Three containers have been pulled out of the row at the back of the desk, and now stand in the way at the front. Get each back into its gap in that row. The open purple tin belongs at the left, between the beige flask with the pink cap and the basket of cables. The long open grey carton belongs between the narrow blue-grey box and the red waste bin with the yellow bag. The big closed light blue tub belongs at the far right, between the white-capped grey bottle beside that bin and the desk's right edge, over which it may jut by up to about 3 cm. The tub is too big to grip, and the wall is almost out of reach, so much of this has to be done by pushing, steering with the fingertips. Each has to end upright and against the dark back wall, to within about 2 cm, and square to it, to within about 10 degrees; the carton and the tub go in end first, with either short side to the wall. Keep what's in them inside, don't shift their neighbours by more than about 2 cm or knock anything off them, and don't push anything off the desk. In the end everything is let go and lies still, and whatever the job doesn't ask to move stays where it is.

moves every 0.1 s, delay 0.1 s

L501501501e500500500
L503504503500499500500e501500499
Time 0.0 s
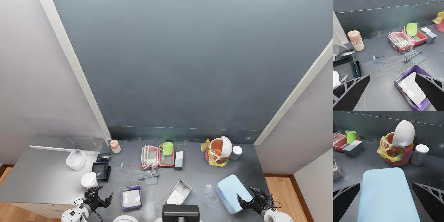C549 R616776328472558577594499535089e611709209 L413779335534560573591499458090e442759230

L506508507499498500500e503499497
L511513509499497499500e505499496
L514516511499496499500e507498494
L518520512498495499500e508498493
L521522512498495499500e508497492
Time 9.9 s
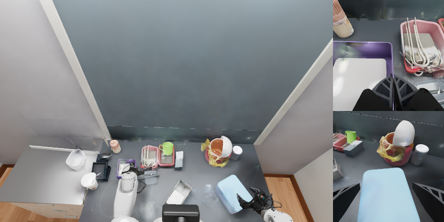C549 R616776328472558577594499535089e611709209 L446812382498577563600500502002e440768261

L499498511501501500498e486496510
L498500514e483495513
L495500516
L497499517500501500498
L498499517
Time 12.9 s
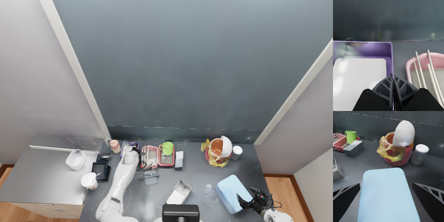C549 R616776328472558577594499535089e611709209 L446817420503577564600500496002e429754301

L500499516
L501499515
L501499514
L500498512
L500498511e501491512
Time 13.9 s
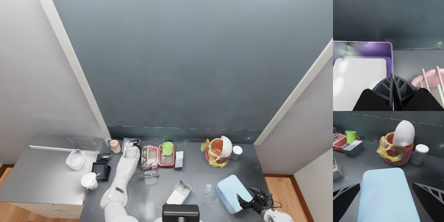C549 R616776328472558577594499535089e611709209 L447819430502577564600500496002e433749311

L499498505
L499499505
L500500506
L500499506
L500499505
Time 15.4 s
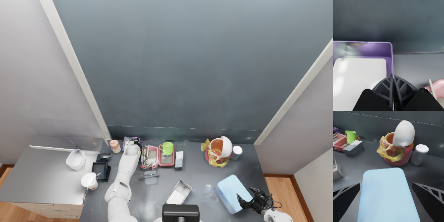C549 R616776328472558577594499535089e611709209 L447822435502577564600501496002e438746317

L500498502
L499498501
L499498501
L499498501
L498499501
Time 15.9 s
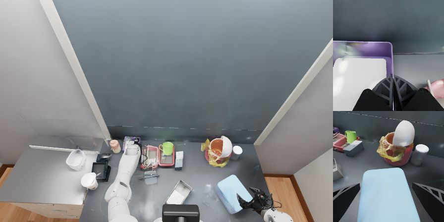C549 R616776328472558577594499535089e611709209 L447821435503577564600500495002e438746317

hold
hold
hold
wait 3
L500500500500501500518
L500500500500501500518
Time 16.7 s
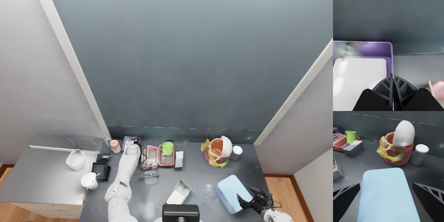C549 R616776328472558577594499535089e611709209 L447821435503577564600500495004e438746317

L499501499499500500512
L500503497
L501503498
L501502499
L501502499
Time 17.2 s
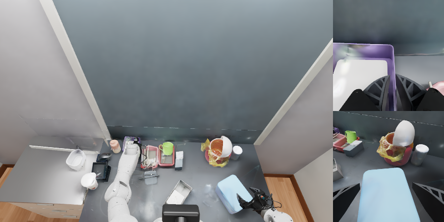C549 R616776328472558577594499535089e611709209 L446821436503577564600500495018e438745318

L502495498500501500505
L502488497500500500505
L498486496
L496487496
L496488496
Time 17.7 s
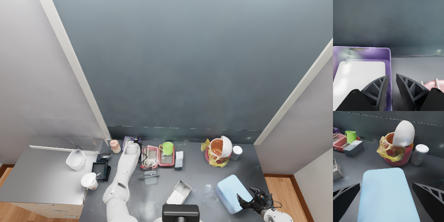C549 R616776328472558577594499535089e611709209 L448816435503577564600500495023e436746316

L496489496
L497489494500500500540
L497489492500500500540
L496489491500500500540
L496490491500499500534
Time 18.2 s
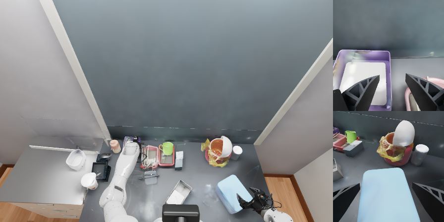C549 R616776328472558577594499535089e611709209 L447810432504577564600500494062e432748312

L496489492500499500521
L497493494500500500508
L496497497
L497501498e494497500
L497501499e495496501
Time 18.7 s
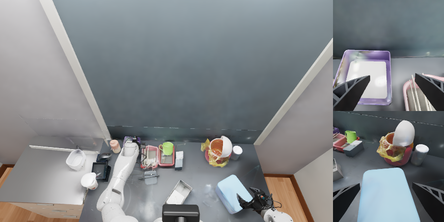C549 R616776328472558577594499535089e611709209 L447806429504577564600499494088e429749309

L496499500
L497499501
hold
hold
hold
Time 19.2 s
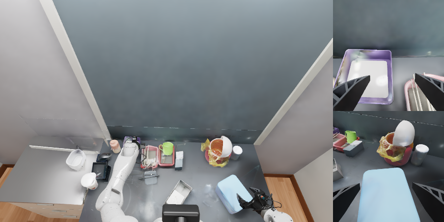C549 R616776328472558577594499535089e611709209 L446806429503577564600500495088e428748309

hold
hold
L503497500e499499500
L513489500501504501500e496497501
L529480499503509501500e492493501
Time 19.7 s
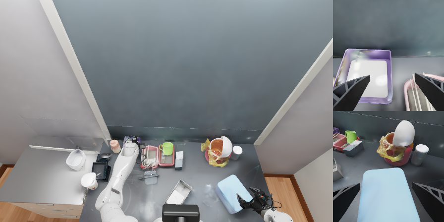C549 R616776328472558577594499535089e611709209 L448805429504577564600500494088e427747309

L543474495504512500500e487490501
L553475485503515501500e484487501
L561479471501518502500e481484500
L565489454498521501500e479481499
L564501435494522501500e477480497
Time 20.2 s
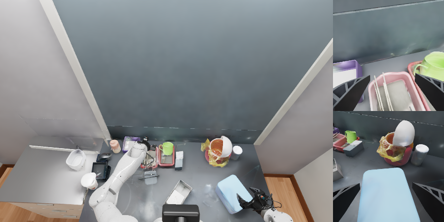C549 R616776328472558577594499535089e611709209 L474795420521575563595500469088e420741310

L556512416490521502500e477479495
L547520399486521502500e477478494
L534525386483519502500e477478492
L521525379480517502500e478479490
L510521377478515501500e481480489
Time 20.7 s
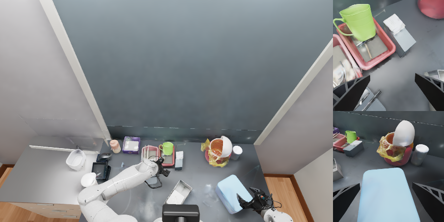C549 R616776328472558577594499535089e611709209 L499804370538587532578489438088e409731307

L501513384479512501500e483482489
L496506396481509502500e485484489
L494500413483506502500e489488491
L495496435487504501500e492491493
L497496462493503500500e495494495
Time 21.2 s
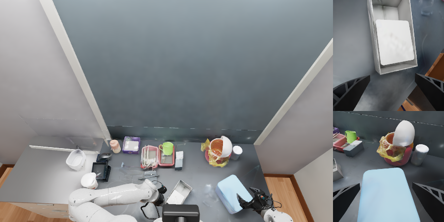C549 R616776328472558577594499535089e611709209 L500809317538592493567467434088e402723302

L498498486e498497498
L500499498
hold
hold
hold
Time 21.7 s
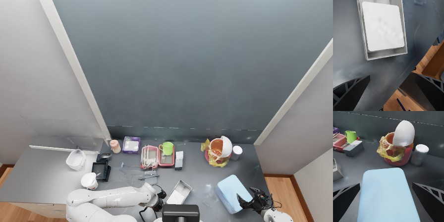C549 R616776328472558577594499535089e611709209 L499808310538592489566464434088e401722301

L502506499502498500495
L504512500504496500500
L505514495504496500500
L505514495505496500500
L505514495505496501500
L504511495503498501500
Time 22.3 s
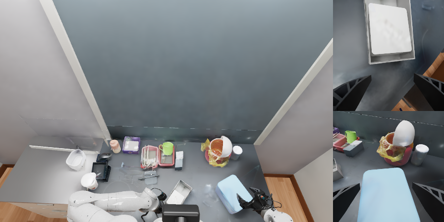C549 R616776328472558577594499535089e611709209 L501814312538592501571471436084e402725300

L506511495503498500500
L505514499504496500500
L506515496504496500500
L505515497505496501500
L505512496503498501500
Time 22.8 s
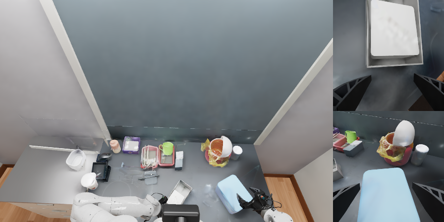C549 R616776328472558577594499535089e611709209 L503820313537592511576477439084e404730300

L507508500501499500495
L509505506501499500495
L507502506
L508500507
L509500510
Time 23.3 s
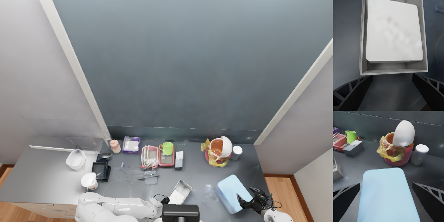C549 R616776328472558577594499535089e611709209 L506823314536592514577479440080e408734301

L511499513
L511499514
L511498514
L511498514
L511498514
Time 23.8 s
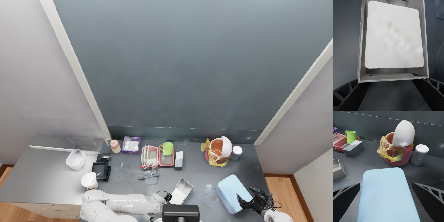C549 R616776328472558577594499535089e611709209 L510823319536592514577479440080e411736305

L511498515
L511499514502499500500
L512499514
L512498513501499499500
L512498514502498499500
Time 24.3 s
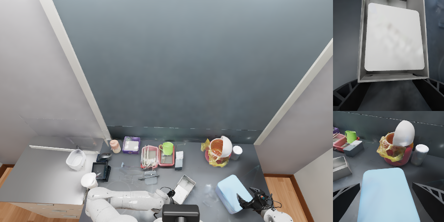C549 R616776328472558577594499535089e611709209 L515823325536592515578480441080e416738308

L512498513
L512498512
L511498513501499499500
L511498513502498499500
L512499513502497499500
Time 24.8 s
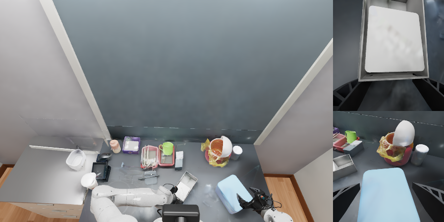C549 R616776328472558577594499535089e611709209 L520823331536592518579480443080e420740311

L512499513502497499500
L512499512502497500500
L512499511502497500500
L513498511502497499500
L511499510501497499500
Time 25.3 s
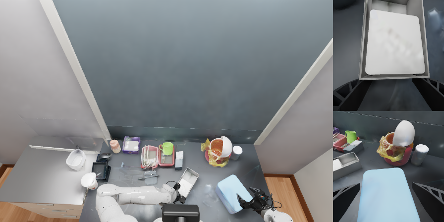C549 R616776328472558577594499535089e611709209 L525823337535591523582482446080e425742313

L510499509
L508499507501498499500
L507499507
L507499508502498500500
L507499507
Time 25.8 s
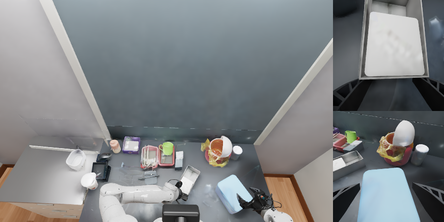C549 R616776328472558577594499535089e611709209 L528823341535590525584482449080e429743315

L507499506501498499500
L506499506
L506499505501498500500
L506499505
L506499504500498499500
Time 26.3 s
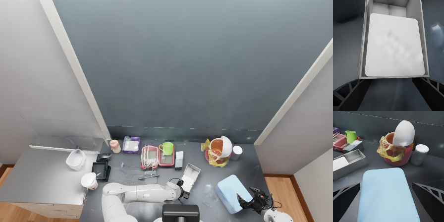C549 R616776328472558577594499535089e611709209 L530823344534590528586483451080e432744315

L504499504
L504499503501499500500
L504499503
L504499503
L504500503501499499500
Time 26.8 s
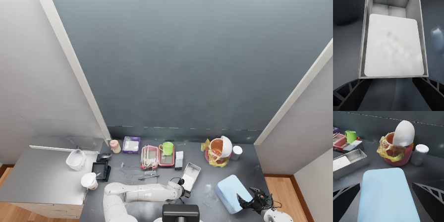C549 R616776328472558577594499535089e611709209 L532823345533590529587483453080e433745316

L504499504
L505499503500498500500
L505499503
L505499503
L504499503501499499500
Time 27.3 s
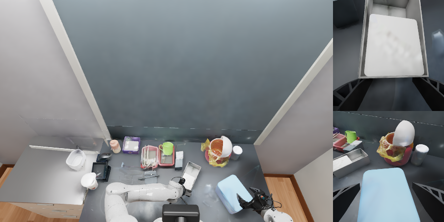C549 R616776328472558577594499535089e611709209 L533823347533590530588484455080e435745316

L504499503
L503499501
L502499500
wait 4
L505500505501498500500
L508500510501496500500
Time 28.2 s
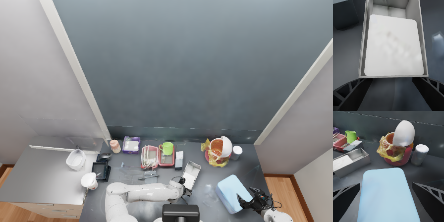C549 R616776328472558577594499535089e611709209 L534823348533589532588483456080e436746316

L509500512501496500500
L509500512502496500500
L509500512502495500500
L509500511501495500500
L508501512501496501500
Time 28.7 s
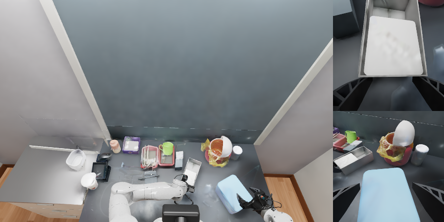C549 R616776328472558577594499535089e611709209 L539823354531588537591484462080e442747317

L508501512502496501500
L506500508501497500500
L505499508501497500500
L505500511502496500500
L507500513502496501500
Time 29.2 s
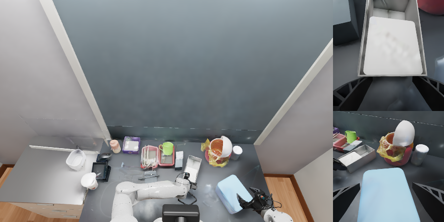C549 R616776328472558577594499535089e611709209 L543823359528587541593485468080e448748318

L507501513501496501500
L507500514502495500500
L506499515502495500500
L506499514502496501500
L507499514502496501500
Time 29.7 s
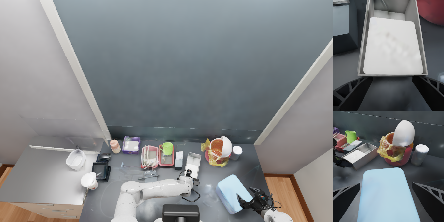C549 R616776328472558577594499535089e611709209 L546823365524586545596486474080e454749319

L505499510501497500500
L503499511501497500500
L503499514502497501500
L505499515502497501500
L506498515502497500500
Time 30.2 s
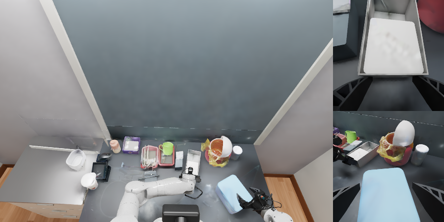C549 R616776328472558577594499535089e611709209 L549823371521585548597488480080e460749319

L505498516502497500500
L505499516503497501500
L505499516503496501500
L506499515502497500500
L504498510
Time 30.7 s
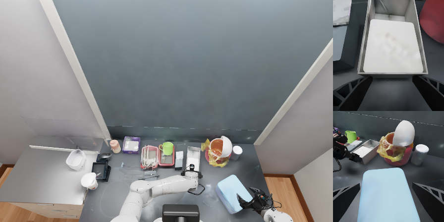C549 R616776328472558577594499535089e611709209 L551823378517583552598489485080e467748320

L502498511501498500500
L502499514501497501500
L503498516501497501500
L504498515500498500500
L503499514500498500500
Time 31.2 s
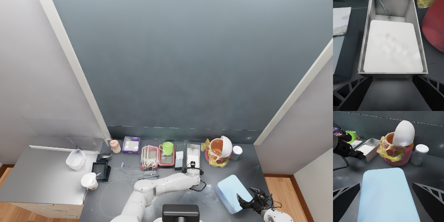C549 R616776328472558577594499535089e611709209 L553823383515583554599490489080e472746320

L502499513
L503498511501498500500
L502498510
L502499509500498500500
L501499509
